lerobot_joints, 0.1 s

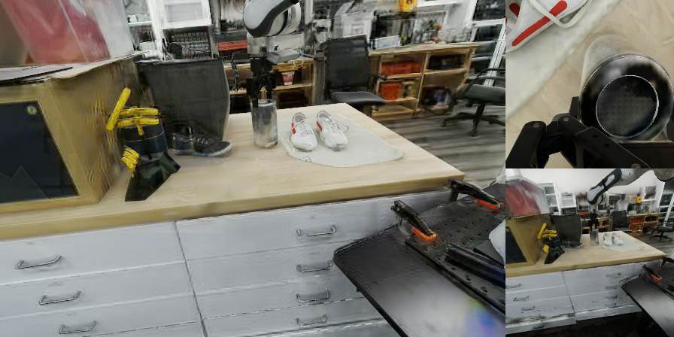R joints -2 48 21 -70 -17 115 -10, 737 167 153, 0 1 -100, -49 87 1, 83. Camera -101 562 388, 82 -33 -47, -41 -91 -7
{"j1.pos": -1.6, "j2.pos": 47.6, "j3.pos": 21.3, "j4.pos": -69.8, "j5.pos": -16.7, "j6.pos": 114.9, "j7.pos": -10.1, "grip.pos": 95}

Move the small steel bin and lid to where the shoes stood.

{"j1.pos": -1.0, "j2.pos": 35.4, "j3.pos": 20.6, "j4.pos": -86.2, "j5.pos": -13.3, "j6.pos": 119.2, "j7.pos": 11.6, "grip.pos": 50}
